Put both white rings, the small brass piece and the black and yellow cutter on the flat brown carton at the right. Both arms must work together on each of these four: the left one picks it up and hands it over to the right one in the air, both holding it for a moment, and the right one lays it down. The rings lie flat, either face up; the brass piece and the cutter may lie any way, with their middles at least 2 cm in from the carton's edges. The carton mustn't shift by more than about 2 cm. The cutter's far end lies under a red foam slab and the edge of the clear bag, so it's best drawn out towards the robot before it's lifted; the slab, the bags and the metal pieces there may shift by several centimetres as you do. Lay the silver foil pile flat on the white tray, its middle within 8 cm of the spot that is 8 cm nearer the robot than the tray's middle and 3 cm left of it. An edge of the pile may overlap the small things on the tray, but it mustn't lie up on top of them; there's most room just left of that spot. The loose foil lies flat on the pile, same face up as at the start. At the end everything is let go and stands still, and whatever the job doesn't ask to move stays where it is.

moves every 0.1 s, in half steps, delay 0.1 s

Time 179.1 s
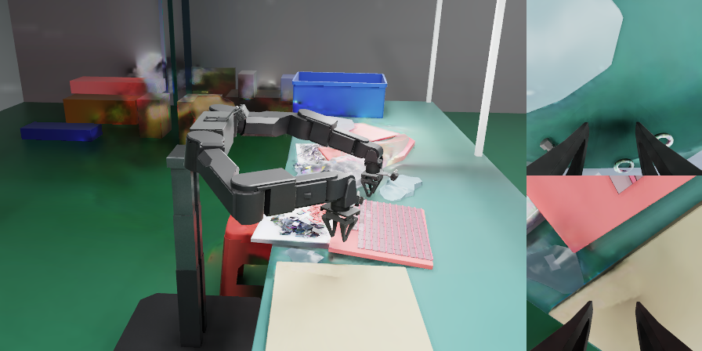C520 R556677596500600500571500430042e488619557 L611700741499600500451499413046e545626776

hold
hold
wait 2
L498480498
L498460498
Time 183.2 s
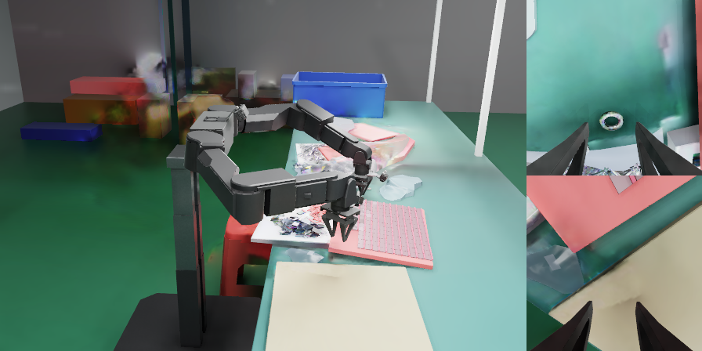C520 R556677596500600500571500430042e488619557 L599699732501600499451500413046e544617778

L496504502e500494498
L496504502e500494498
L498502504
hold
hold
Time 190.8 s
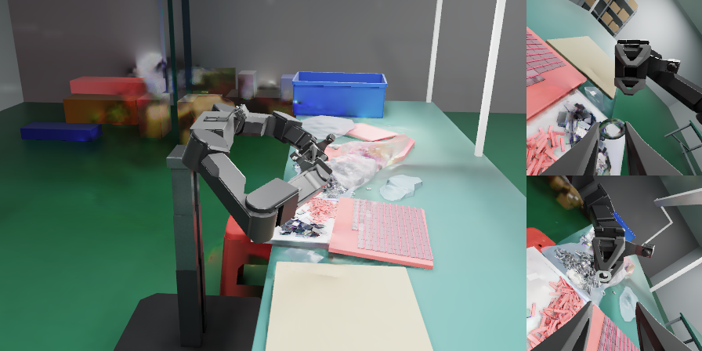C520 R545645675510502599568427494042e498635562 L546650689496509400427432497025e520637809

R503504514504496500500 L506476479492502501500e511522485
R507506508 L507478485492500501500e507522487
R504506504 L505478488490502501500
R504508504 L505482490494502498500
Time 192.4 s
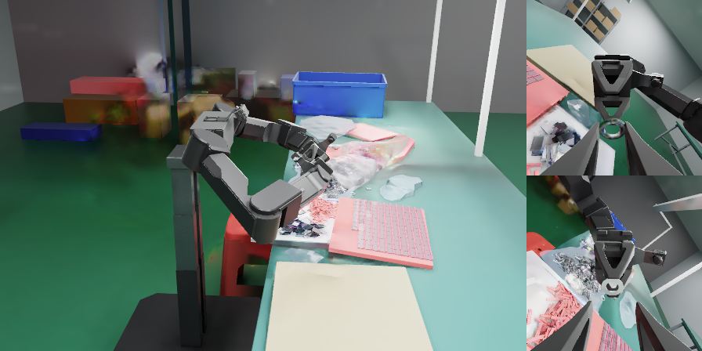C520 R546646676508500600568427494042e500637564 L546646683493500400428431506025e525643803

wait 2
R501500514
R500498526
R498498524
R496498520
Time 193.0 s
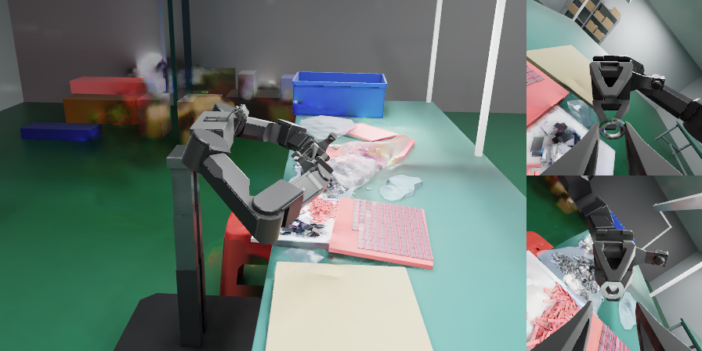C520 R546646679508500600568427494042e502638565 L546645683493500400428431506025e525643803

R497498516
R495498518
R495498518
R497498516
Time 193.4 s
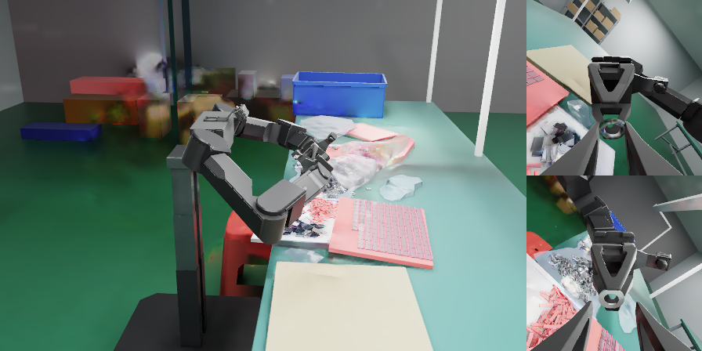C520 R547645682509500600567426494042e505639567 L546645683493500400428431506025e525643803

R495498514
R495498512
R495500512
R495500510
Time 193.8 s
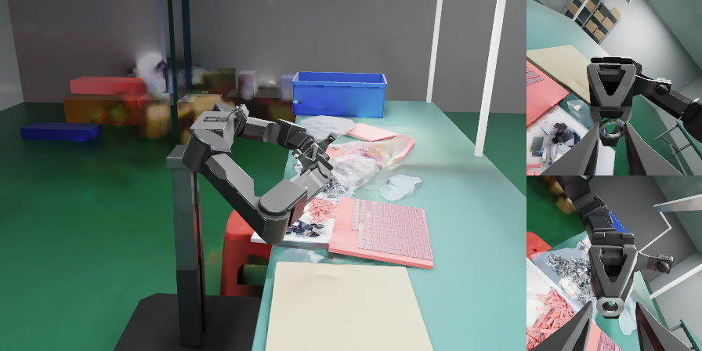C520 R547645684509499600567426494042e506640568 L546645683493500400428431506025e525643803

R494500506
R496500502
R496500500
R496500500
R496500502
R496498500
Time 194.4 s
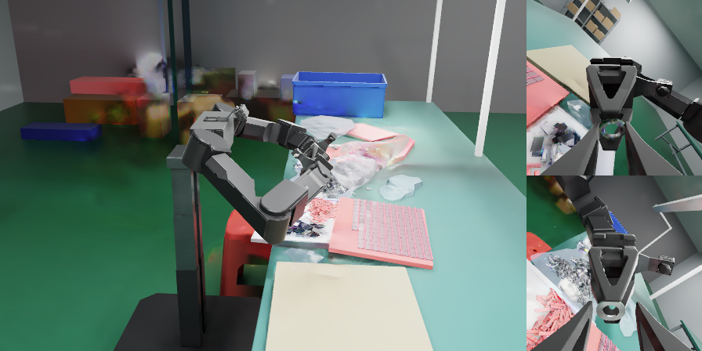C520 R547645685509499600568427494042e507640569 L546645683493500400428431506025e525643803

hold
hold
R498500500498500500478
R498498500498500500478
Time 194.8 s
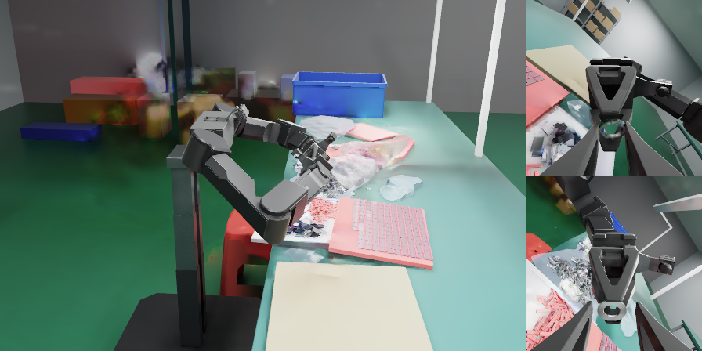C520 R547646685509500600568427494037e507640569 L546645683493500400428431506025e525643803

R498496500500500498488
R500494500
hold
hold
R498496500500498498506
R498498500
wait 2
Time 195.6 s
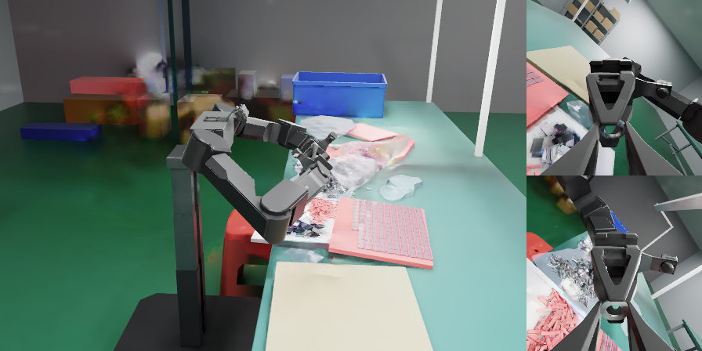C520 R547646685509500600568427494025e507639569 L546645683493499400427432506025e525643803

hold
L500502498500500500516
L500502498500500500516
L500502500500502500511
R504504498
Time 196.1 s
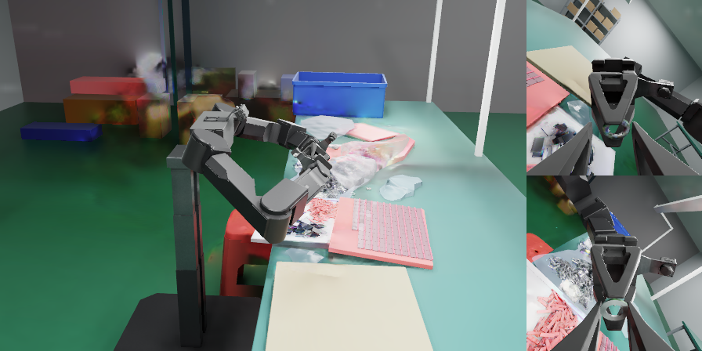C520 R546645685508500600568427495025e507639569 L547645683493499400427432506039e525643803

R504504498
R504504498
R504504500
R502506472498504502500 L502502526502500500500
R501506442496504502500 L508506554504500498500
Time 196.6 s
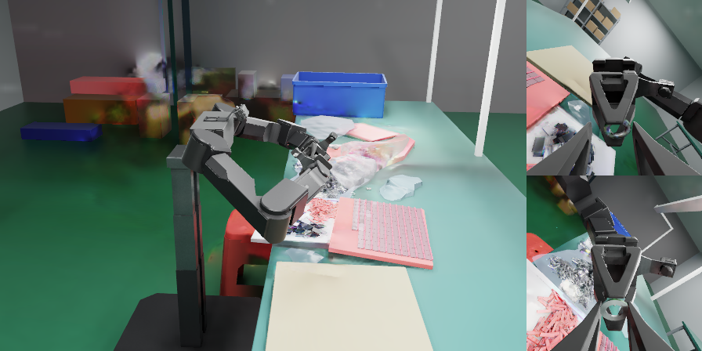C520 R546645685507500600568427495025e506639568 L546645683492500400427432506040e524643804

R512516419489514507500 L527518566515498493507
R521522414481522512500 L545530561525496488507
R512510449489514509500 L535516533517498491500
R514506451486514505500 L533514534517498487500e491492509
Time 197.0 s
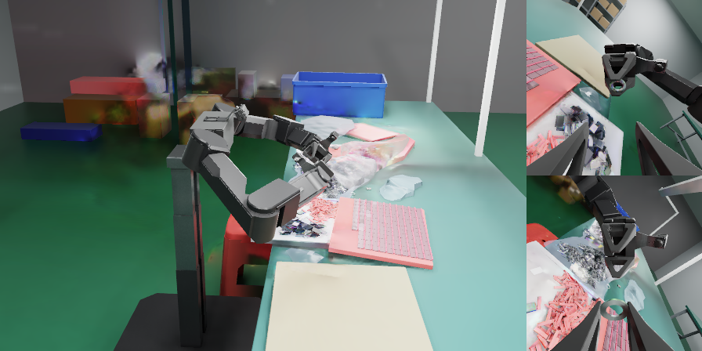C520 R548649673515509599571430496025e497635562 L550649693490510401425434501046e520639809

R513518441483518511500 L533526541525502486500e489492511
R514510445487516507500 L535514535515498489500
R514512443487516507500 L539518537517496489500
R515518441483518511500 L535522541523500484500
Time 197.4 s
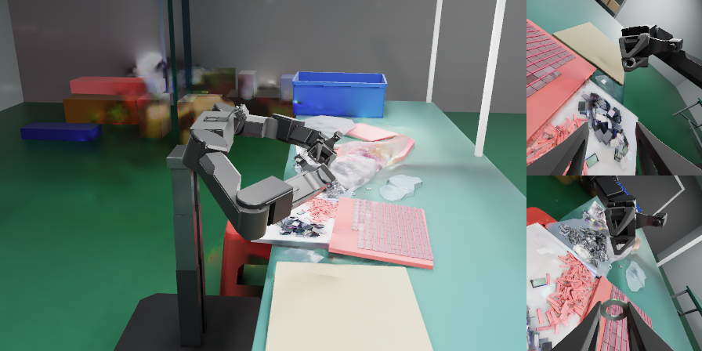C520 R550651664523520595574433496025e491630558 L554654699489524404420440494046e519638810

R514512447487516509500 L533510533517498489500
R519512438487518507500 L537516537519496488500
R519518436483518511500e467490487 L533526541525502486500
R516512445487516507500e471494488 L531516534517498489500
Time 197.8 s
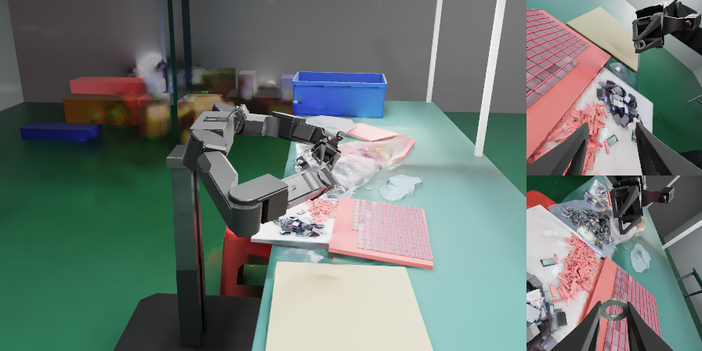C520 R551656655529532590578438497025e486627556 L559658705490538408415449488046e519635810

R521508440489518507500 L537516537517496489500
R515524435483520513500 L534526545525502486500
R516514445489516509500 L533516535517498491500
R517510440489516507500 L535514535517496489500
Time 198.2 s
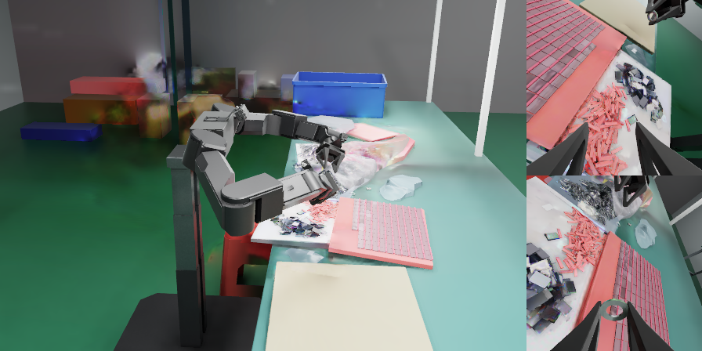C520 R554659643537545582581442495025e481625554 L566663712493552415411458482046e519633810

R519518434483520511500 L533524541525502484500
R516512445489518509500 L529514534517500489500
R515510439487518507500 L535514533517498489500e502502498
R515518433483518511500 L533524541525502486500e504502498
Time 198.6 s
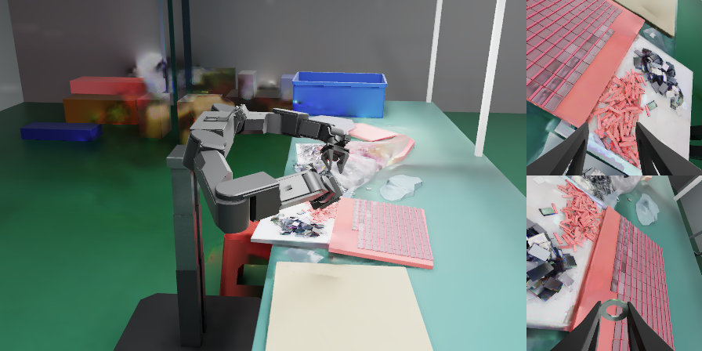C520 R557663634541555573584446493025e478623553 L571668719497565424407470478046e520632810

R514508445489516507500 L530510528513498491500
R517510440489518507500 L530516526515500491500
R513518433483520511500 L529526534525506488500
R514512445489516507500 L528514524517502493500
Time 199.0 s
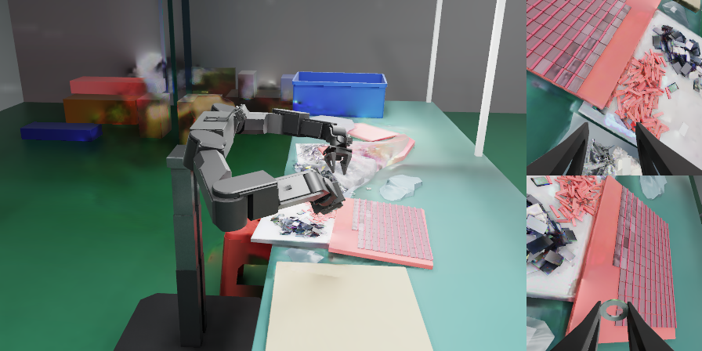C520 R559667624544566561587451491025e477622553 L576673726500575434405480476046e520631809

R515510441489516507500 L528510524517502493500
R514518431481520512500 L528520530525508490500
R518520422481524516500 L535526535529510492500
R516518426481522518500 L535522533530510494500
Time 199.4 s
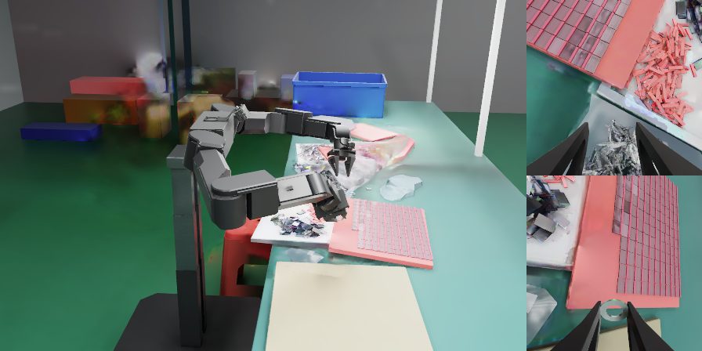C520 R561670613545576547589456487025e477620553 L581677732501585447403488479046e524630807

R516522430482520520500 L535522531532508493500
R519520438483518519500e523504506 L530522530530510496500
R520522448484514523500e533506509 L526522526530512498500
R521520458486514523500 L530520528530512498500
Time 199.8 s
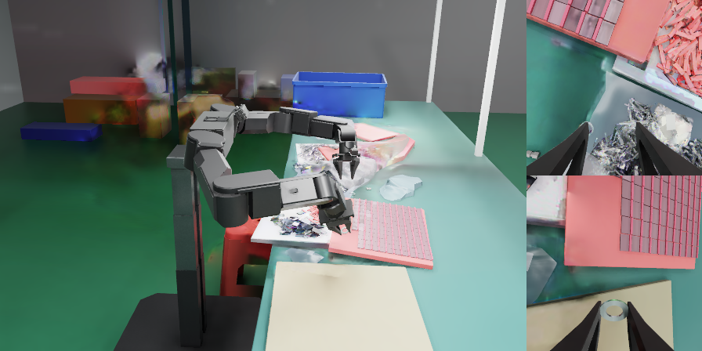C520 R563674599537588530593467482025e479619554 L586683738500594467401495485046e529628802

R519526456486514523500 L528518526530512498500
R517522457486514523500 L530520528530510498500
R519520456486514525500 L526522526530512498500e531464461
R517522459484512525500 L526524526530512498500e531460457
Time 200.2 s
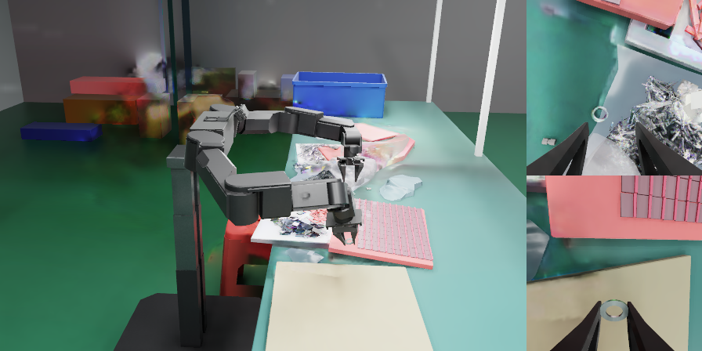C520 R564679591524595518595480477025e486619556 L589688743499599484400497493046e533626796

R519522458484514525500 L520522524526510498500
R515520459486514525500 L515532513514504499500
R517526461486514523500 L507536507506502500500
R515530463486512521500 L498538502
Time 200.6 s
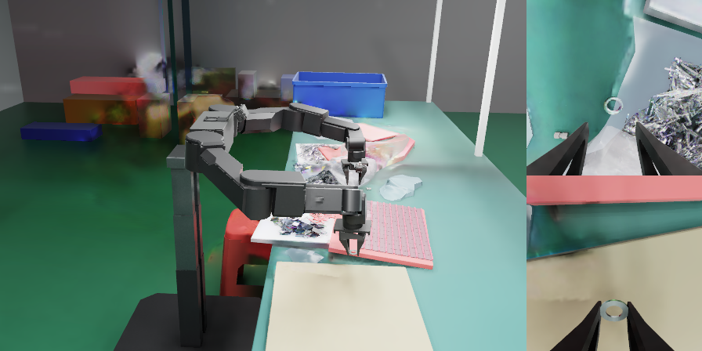C520 R566685582506600504595496470025e496617561 L594693746501600498400501499046e538623790

R510538479493508513500 L496534500e505506492
R509536491498504504500 L498524498e505500492
R502528496 L500514504
R498532504 L504506500
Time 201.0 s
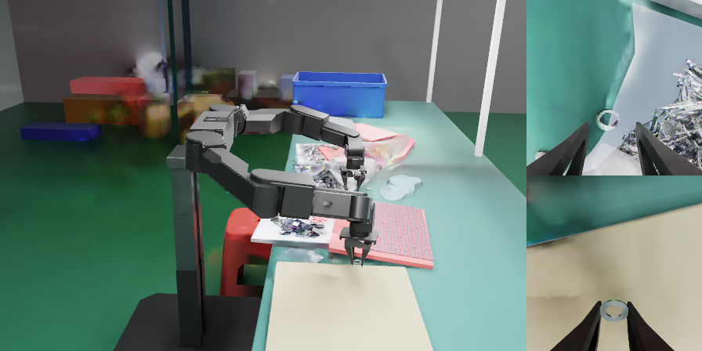C520 R568689578501600500594499467025e501618563 L592699747499600498400499499046e538625789

R501526508 L504508498
R501526508 L502508498
R500524506
R500522506
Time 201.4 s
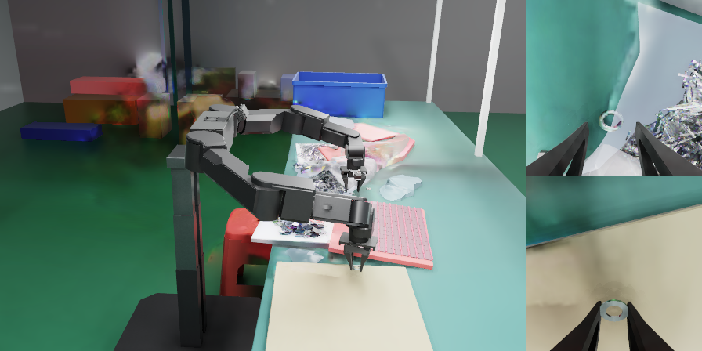C520 R568693578500600500594500467025e501620564 L593699747499600498400499499046e538625789

R500520506
R500520506
R500522506
R500518506
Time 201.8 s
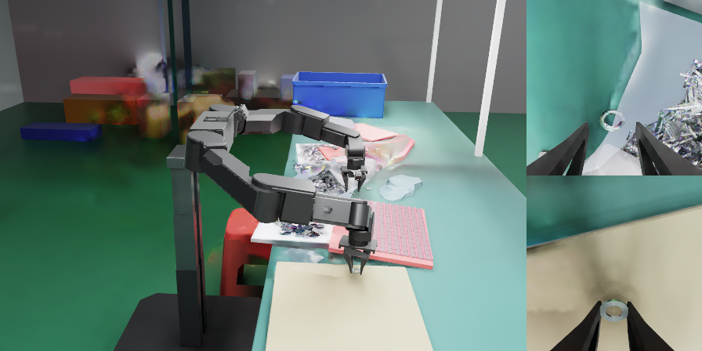C520 R568696578500600500594500467025e501621564 L593699747500600499400500499046e538625789

R500512506
R502506506
R502506506
R502506506
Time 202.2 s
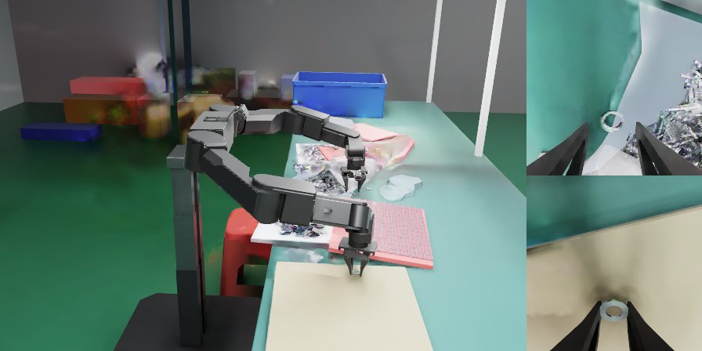C520 R568697578500600500594500467025e502622564 L593699747500600499400500499046e539625789

R500506506
R498504504
hold
hold
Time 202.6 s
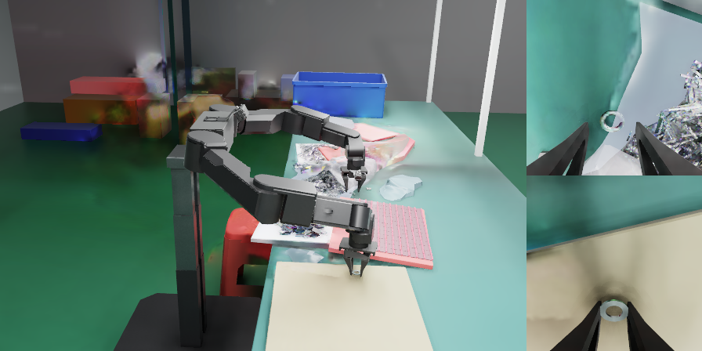C520 R568697579500600500594500467025e502622564 L593699747500600499400500499046e539625789

hold
R500502500500500500518 L498506500
R500500500500500500518 L496512502
R500500500500500500512 L494514500
L494510500
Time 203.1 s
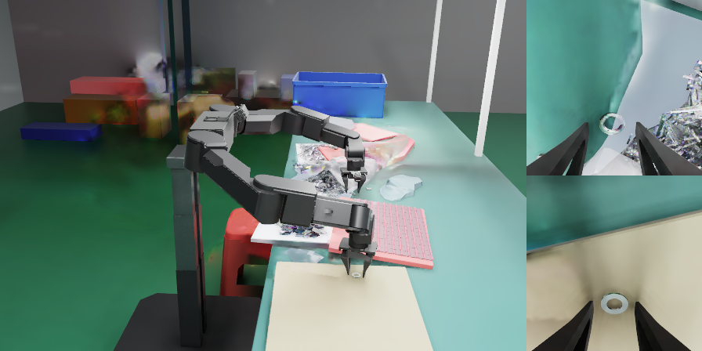C520 R568698579500600500594500467041e502622564 L593701747500600499400500499046e538626789

L498506500
L498508500
L496510500
L498506500
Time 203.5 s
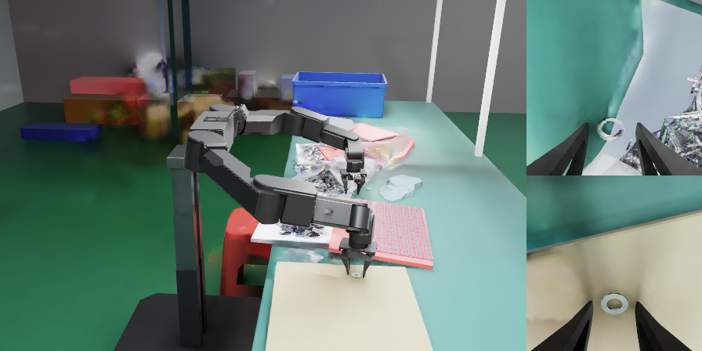C520 R568698579500600500594500467041e502622564 L593702747500600499400500499046e538626789

L498506500
L496506500
L496506500
L496506500
L496506500
L496506500
L496506500
L498504500
L496504500
L496504500
L496504500
L498504502
L498506500
L496510500
L496510500
L496510502
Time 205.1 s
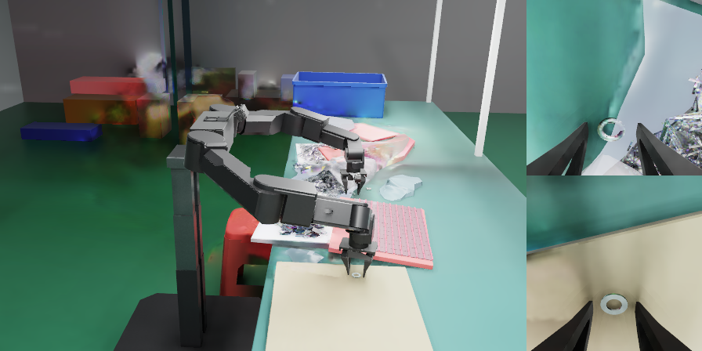C520 R568698579500600500594500467041e502622564 L593702747501600498400501499047e538627789

L496508502
L496510502
L496510502
L496508502
L496508502
L496510502
L496510502
L496510502
L496508502
L496508502
L496508502
R498472502 L496506502
R498442504502500498500 L496504502
R498428520509494485500 L496504502502500502474
R490434527514490475500 L496504500502500502474
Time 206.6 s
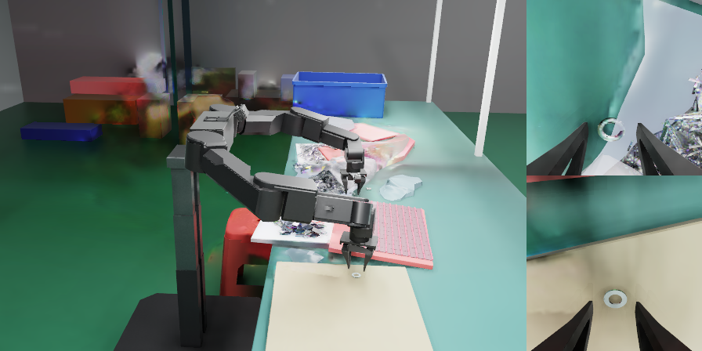C520 R569692582501600502595500468041e501620564 L593702747501600498400501499041e538627789

R474452528514490473500 L496504502500498502485
R473458534516490475500 L492500505
R473464544516486475500 L492498505
R473470542516486475500 L492500503
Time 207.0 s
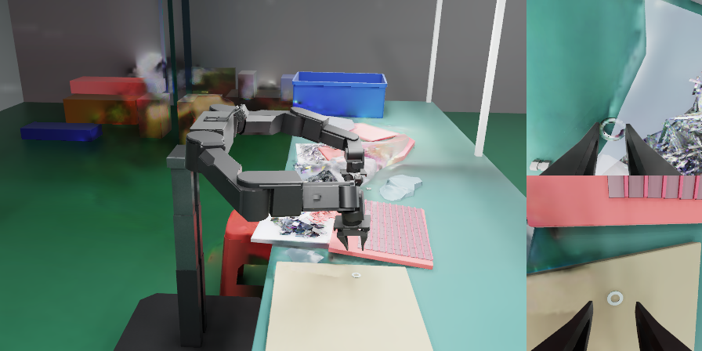C520 R568680591522596516595482475041e490618558 L593702747500600498400500498025e538627789

R469472541516486477500 L492472503500502502506
R471470538516488477500 L492442501498500500500
R471472542516488477500 L489424491486496497500
R469474545516486477500 L488412481473490494500
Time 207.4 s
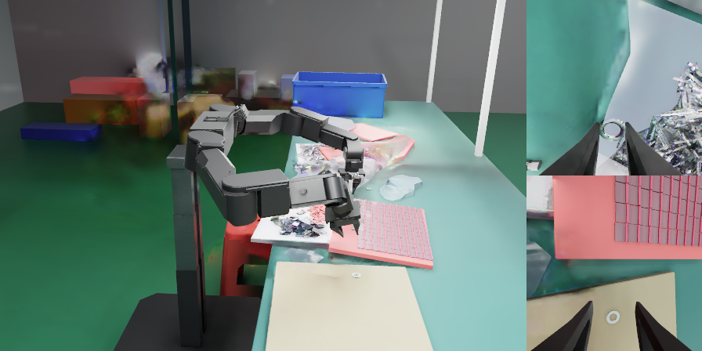C520 R565674599535589529593470479041e482619555 L590700746497600497400497496025e537626791

R466476549517484481500 L482424477469490494500
R466476553519484481500 L476436474470490496500
R468480557519484482500 L474440470468490497500
R462486557519484484500 L472440470468492497500
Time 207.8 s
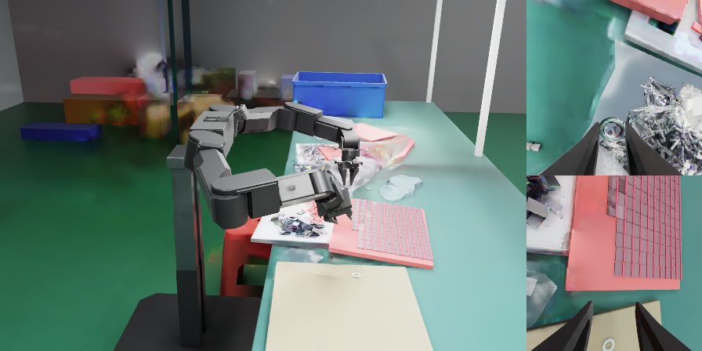C520 R562667611545577546589458484041e476621553 L586690742499597478401496487025e531623799

R465490561519482486500e480520496 L470442472470490496500
R463492561519480488500e486522497 L470444472470490498500
R475498538511488493500 L474462480480498500500
R477496540510488493500 L476466480482498499500
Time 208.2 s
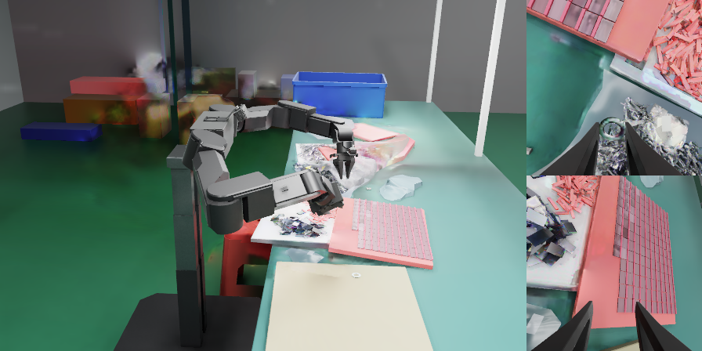C520 R556664625545564562586451489041e474624552 L581681737502591458402493479025e525622806

R476490556517484491500 L472458470474492502500
R475500544512486495500 L472462480480496502500
R474500550512486495500 L471464482480498502500
R477492562517482491500 L467458468472494504500
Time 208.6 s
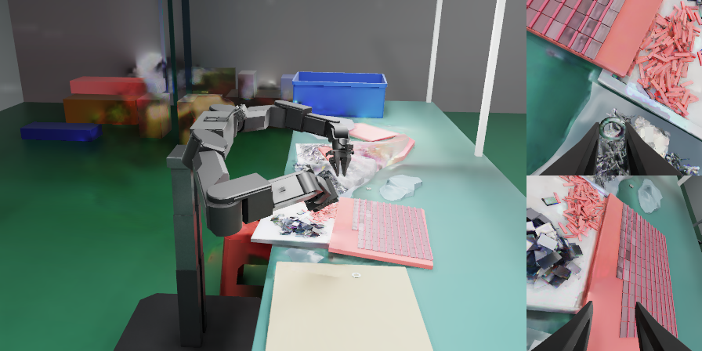C520 R554662632543556571584447490041e474625552 L578677733503585447404488476025e522623809

R476500552512484495500 L470464478480498502500
R476500554513484493500 L464466477482500503500
R475490562519482488500 L461458467474496506500
R474500552512484495500 L466466475480500504500
